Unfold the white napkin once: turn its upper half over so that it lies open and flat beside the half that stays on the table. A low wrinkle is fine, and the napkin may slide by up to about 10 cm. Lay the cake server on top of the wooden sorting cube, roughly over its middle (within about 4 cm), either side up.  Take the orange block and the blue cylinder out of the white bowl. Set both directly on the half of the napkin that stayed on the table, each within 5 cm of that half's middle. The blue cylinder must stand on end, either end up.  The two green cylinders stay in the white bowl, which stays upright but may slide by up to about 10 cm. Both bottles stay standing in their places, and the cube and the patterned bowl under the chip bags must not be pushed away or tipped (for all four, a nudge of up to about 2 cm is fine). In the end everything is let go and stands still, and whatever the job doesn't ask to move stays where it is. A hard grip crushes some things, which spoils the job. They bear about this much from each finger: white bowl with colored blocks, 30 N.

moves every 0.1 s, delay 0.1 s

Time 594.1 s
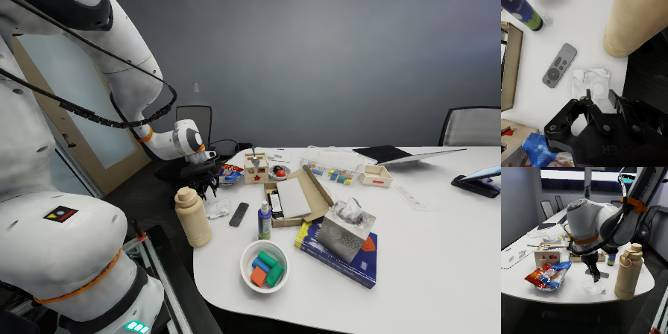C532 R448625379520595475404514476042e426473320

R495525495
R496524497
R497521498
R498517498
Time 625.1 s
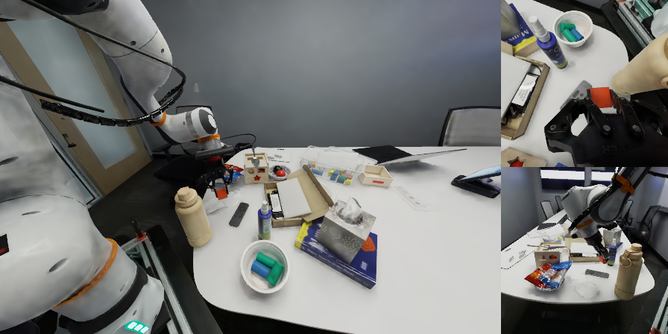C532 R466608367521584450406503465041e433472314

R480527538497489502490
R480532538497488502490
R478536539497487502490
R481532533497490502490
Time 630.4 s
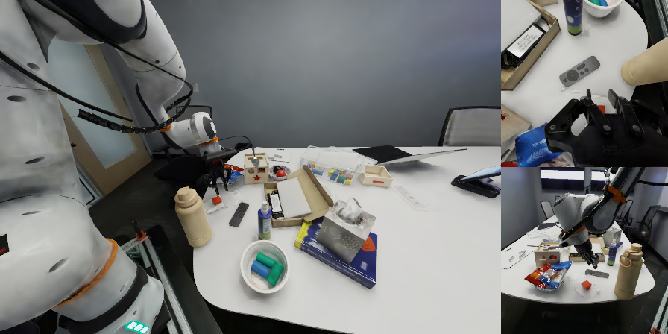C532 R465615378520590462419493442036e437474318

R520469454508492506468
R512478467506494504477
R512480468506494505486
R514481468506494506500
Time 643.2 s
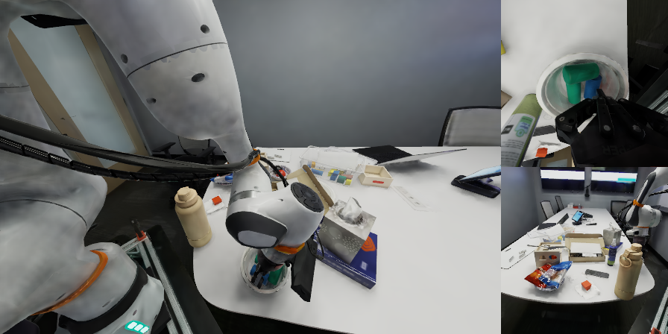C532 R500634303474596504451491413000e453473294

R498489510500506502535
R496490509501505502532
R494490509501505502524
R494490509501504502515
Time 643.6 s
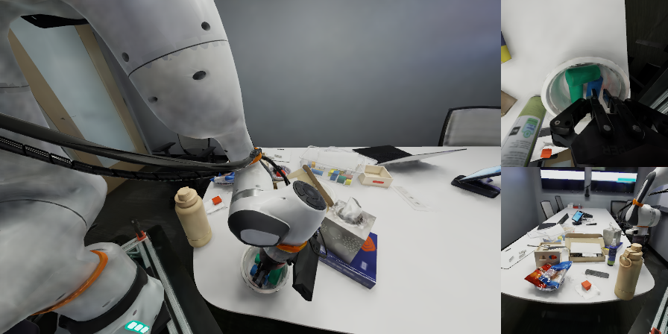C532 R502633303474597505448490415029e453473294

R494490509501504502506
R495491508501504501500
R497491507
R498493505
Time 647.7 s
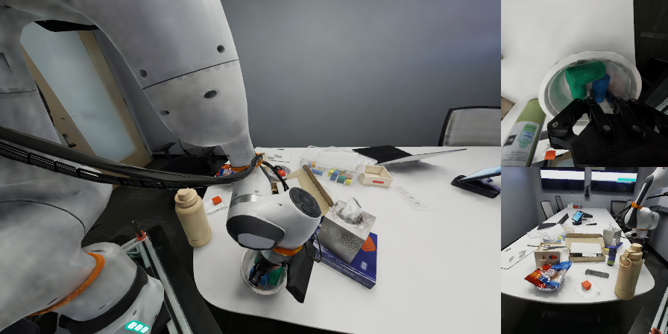C532 R499637305473596507445490417031e456475293

R502504497500499500469
R502504497500499500469
R502504497
R502504497
R502504497
R502504497
R499480499
R496456501
R495433509497499495490
R495413517494500490490
R492425517495501490490
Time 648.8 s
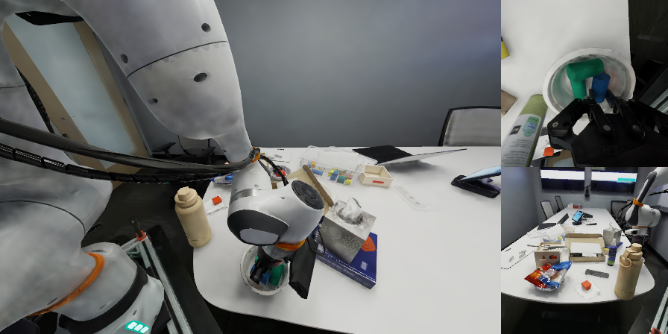C532 R501631305474596505447490416031e451472292

R483426527493501487490
R476429534491501484490
R469432545488501481490
R472448535491502485490
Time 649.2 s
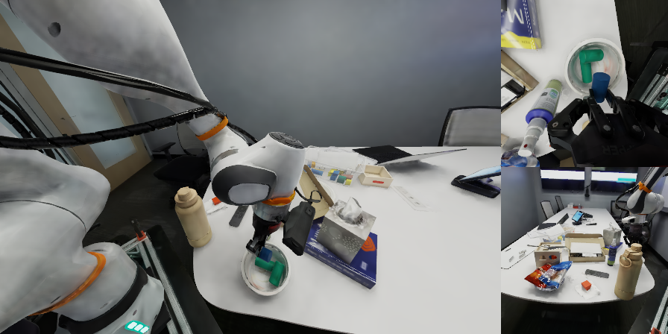C532 R501612314487599497447490416031e429466289

R469450536491502484490
R471459530491503485490
R471463532491503484490
R471466534491502484490
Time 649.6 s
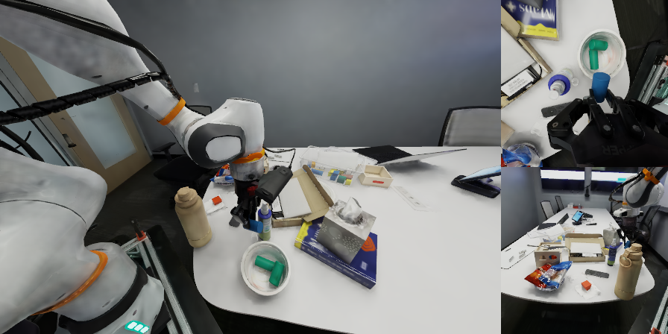C532 R494599328503599487446491416031e410465287

R476473525493502487490
R476476524493502488490
R477478525493503487490
R475478531492503486490
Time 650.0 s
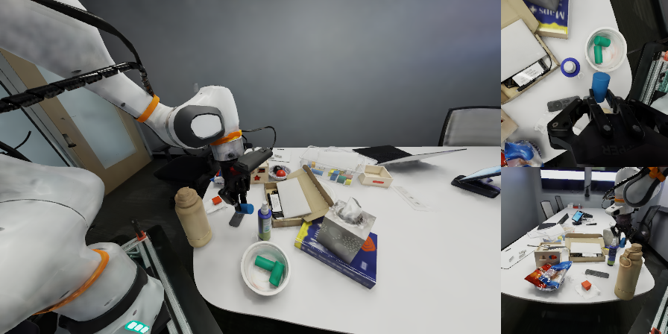C532 R488594338515597481446492416031e401467287

R479480527493503488490e484504495
R478481529493503487490e489503498
R478482531493503487490
R475484535492503486490
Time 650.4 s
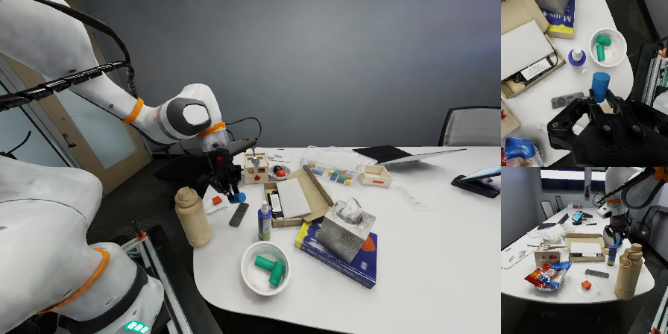C532 R482591347526593474446492416031e398467288

R478487531494503488490
R477490532494503488490
R477493533493503488490
R475495536492504487490
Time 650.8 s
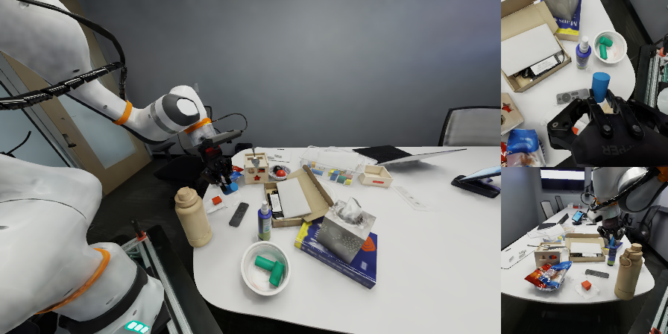C532 R475590357537587469446493416030e399468292

R479495531494504489490
R479499533494504489490
R479501533494504488490
R475504536493504487490
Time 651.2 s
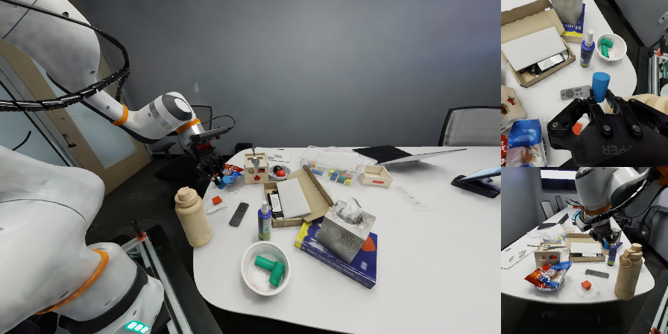C532 R468590365546581464446493416030e405467298

R477504532495504490490
R476510533496505490490
R476515532496505490490
R472521533494505488490e583544569
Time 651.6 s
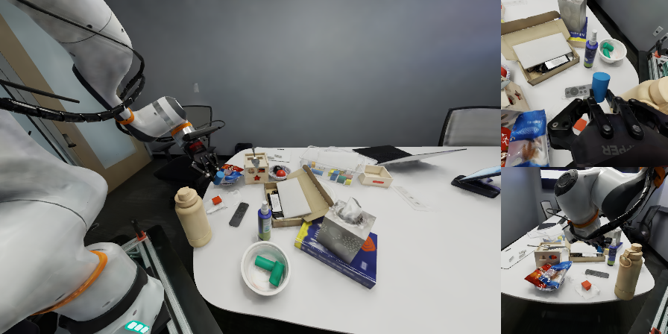C532 R462591374556572459446494416030e425469308

R473521527495505491490
R473525524493504489490
R475525522493503486490
R474526523492502484490
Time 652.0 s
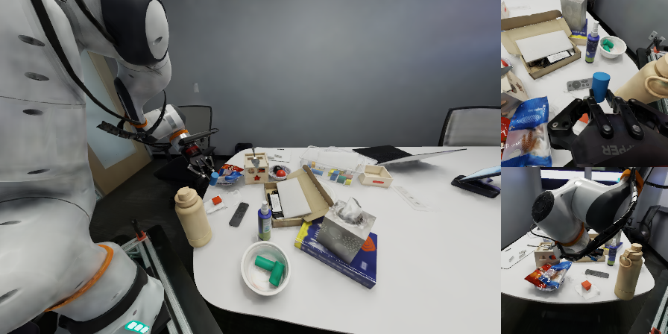C532 R454600382561565454445493417030e444482326

R478520520494502485490
R479523516494502485490
R481525514494502484490
R481528513493502482490
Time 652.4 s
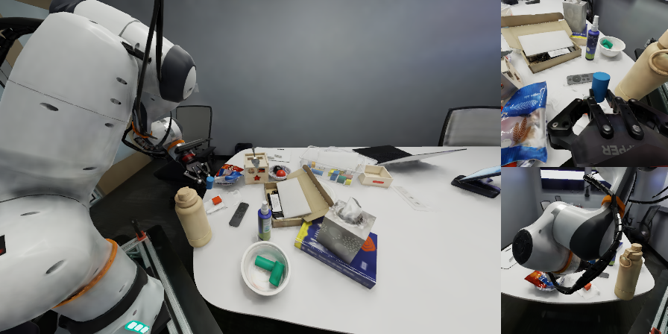C532 R447610387567555450444493417030e445495342

R483522511494502484490
R483525507494501483490
R485525505495501483490
R487523504495500483490
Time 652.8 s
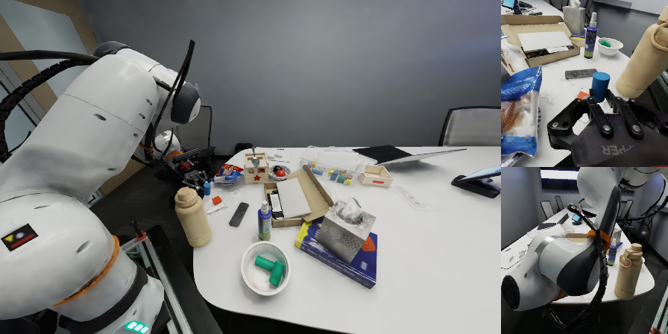C532 R442621388572544446443492418030e440510354

R488520503496500484490
R490511504497500486490
R494506506499500488490
R497501507501501491490
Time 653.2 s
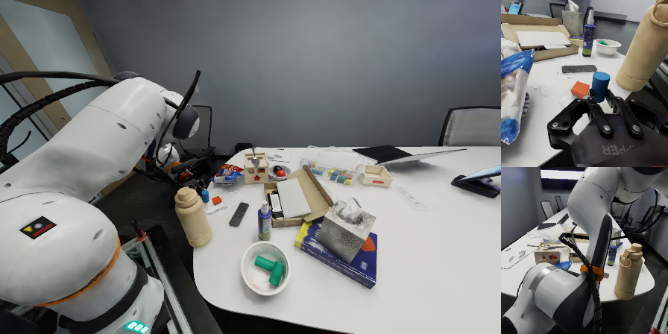C532 R439631387575535444443492418030e436521360

R500498507502500492490
R501496507502500493490e484503504
R501495506502500493490
R499496506502499493490
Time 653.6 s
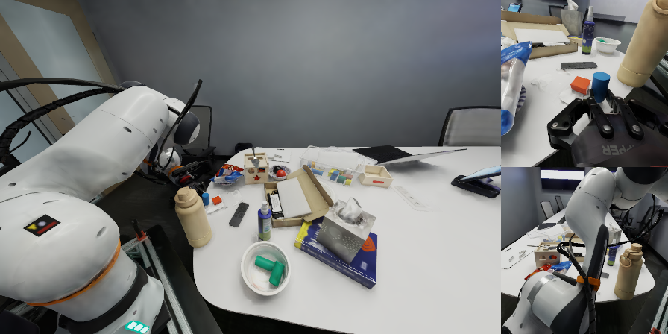C532 R439634387575533443442492419030e435525362

R497497506502499494490
R497498506503499494490
R497496506503499494490
R498494506503499495490
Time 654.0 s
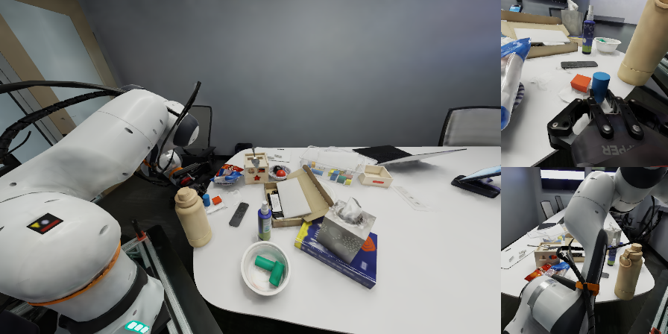C532 R439636387576532443442492419030e433527362

R498492507503499495490
R498490507503499495490
R499489507504499495490
R499489507503499495490
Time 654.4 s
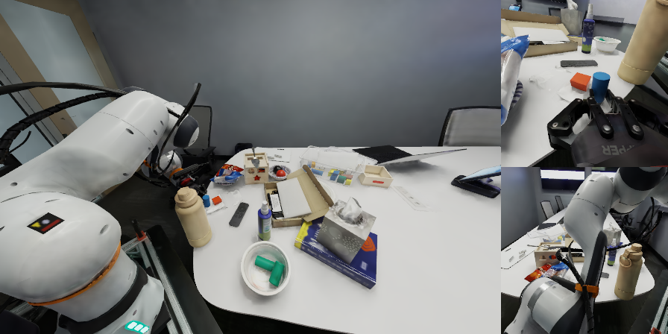C532 R439637387575532443442493419030e433528363

R499489506503499495490
R499489504502499496490
R500490502501499497490
R501492499
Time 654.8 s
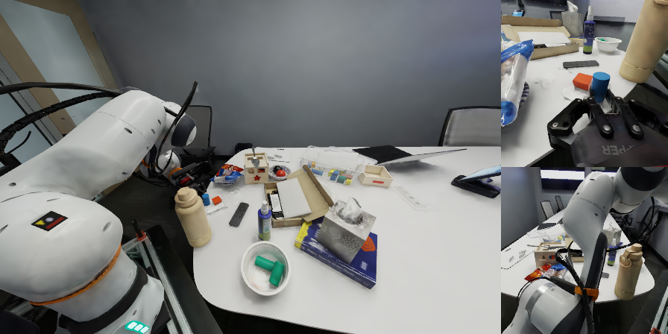C532 R438636389577531445443497418030e431527363

R502494497
R502497496
R501499495
R500501495
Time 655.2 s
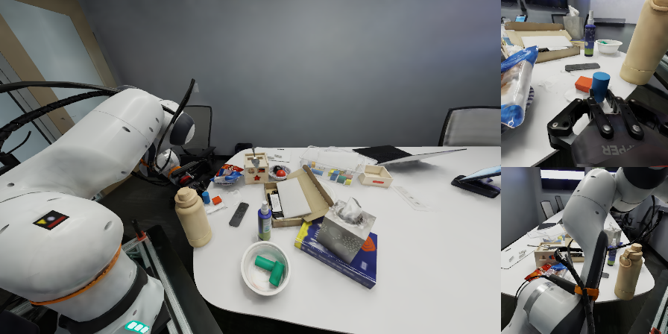C532 R439634390578530445443498418030e430526363

R499501496
R499501497
R499500498
R500500498
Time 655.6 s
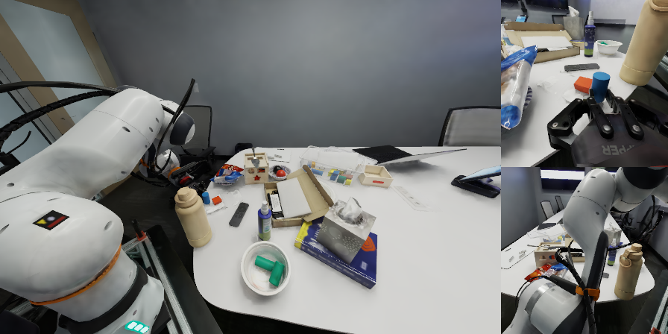C532 R439634389578530445443498418030e430526363

hold
hold
hold
R498501500
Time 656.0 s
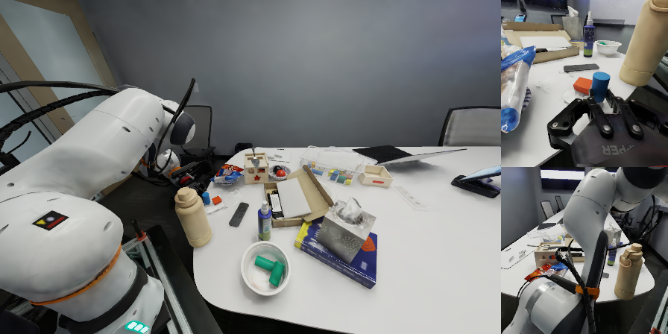C532 R439634388578530445443497418030e430526363

R498501501
R498501501
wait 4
R501507500
R501513500
R501514500
R501515500
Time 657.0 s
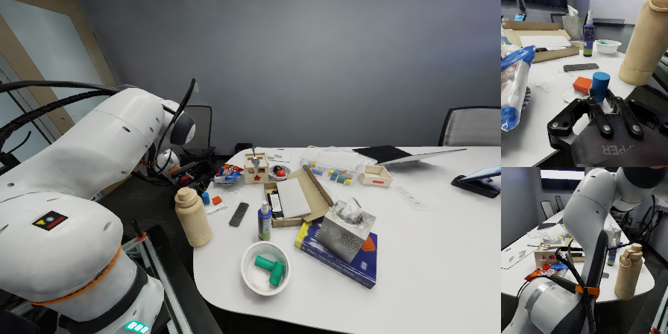C532 R439634388577530445443497418030e431526363

R501513500500500500519
R501511501500500500519
R501509502501500499519
R501509503501500499513
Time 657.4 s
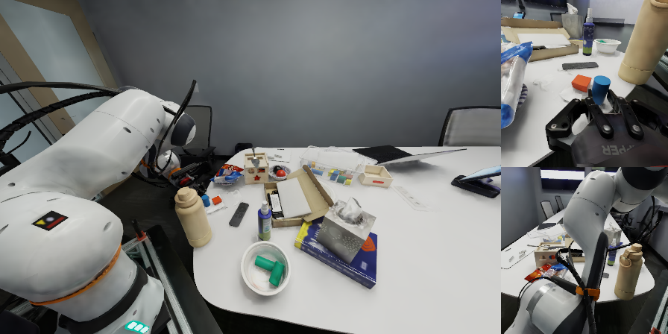C532 R439636388577530444443496418041e431527363

R501508503
R501508503
R501508503
R501506503
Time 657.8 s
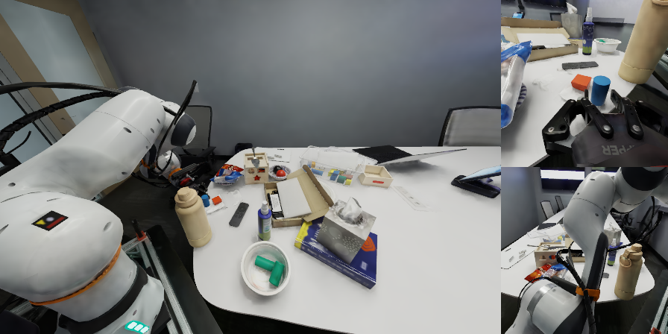C532 R439637387577531444442497419050e431527363

R501504504
R500502504
R500500504
R500498503
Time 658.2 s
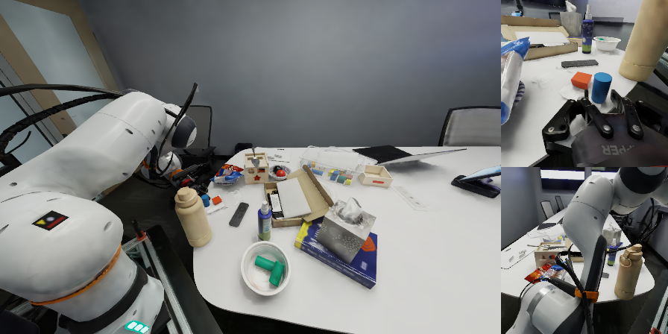C532 R439638388577531444442497419050e430529363

R488485510
R477471518
R474452519
R474437516
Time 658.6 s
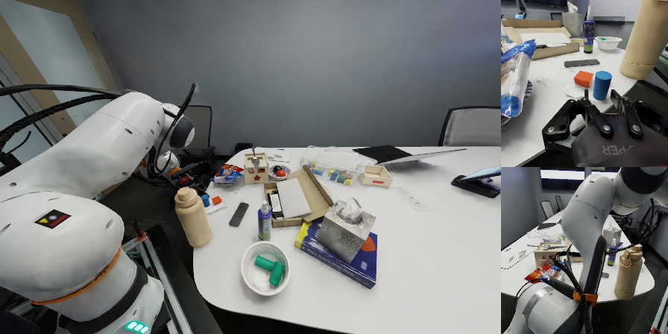C532 R436636391578531446443500418050e428528363

R479427510497501501500
R484421505496502502500
R491440500496502502500
R496460495496502502500e497472490
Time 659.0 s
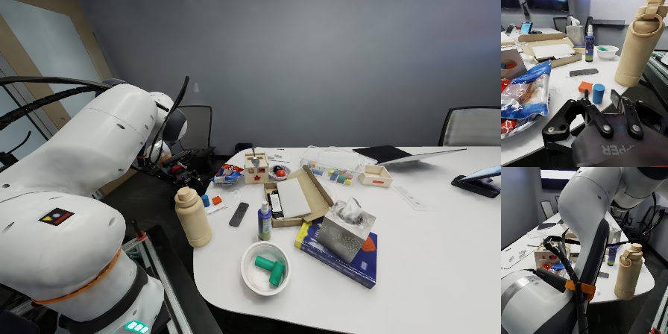C532 R429617398579531447444502418050e425521362

R500479491496501502500e498482493
R502490488495501502500
R503493488495501501500
R502493489495501501500
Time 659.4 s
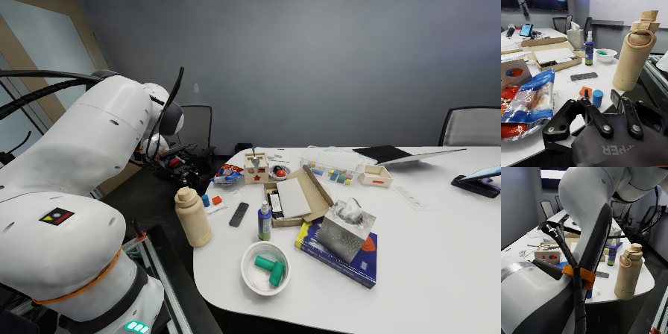C532 R428613398578531446443500418050e424518361

R502492492496501501500
R501492495
R500492498
R500495499
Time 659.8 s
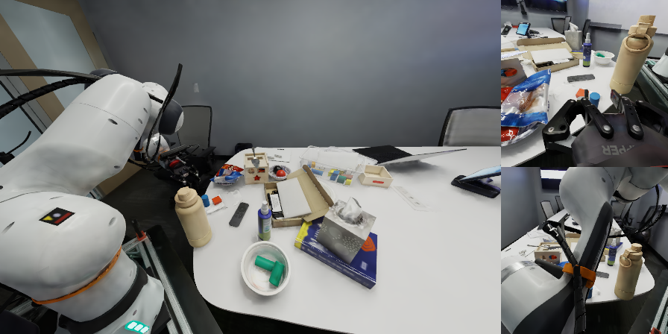C532 R429612396577530444442497419050e424516360

R500498500
hold
R500502500
R500502500
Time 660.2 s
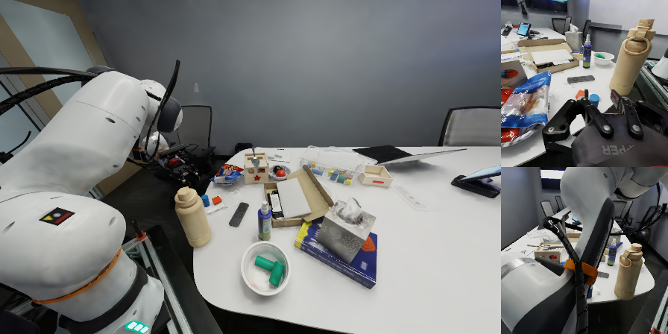C532 R429611395577530444442497418050e424515360

R499502501
R499502501
R499502501
R499502501
R499502501
R499502501
R499502501
R499502501
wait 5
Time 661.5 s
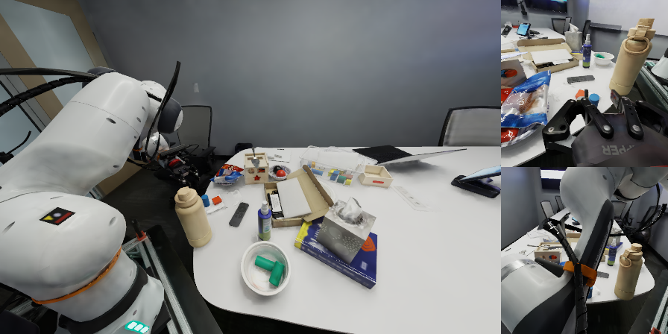C532 R429611396577530444442497418050e424516360

hold
hold
hold
hold
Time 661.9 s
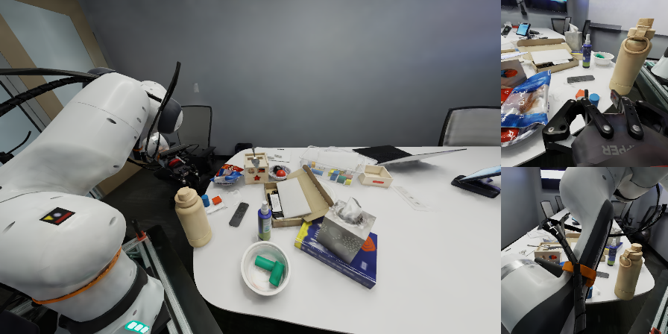C532 R429611396577530444442497419050e424516360

done
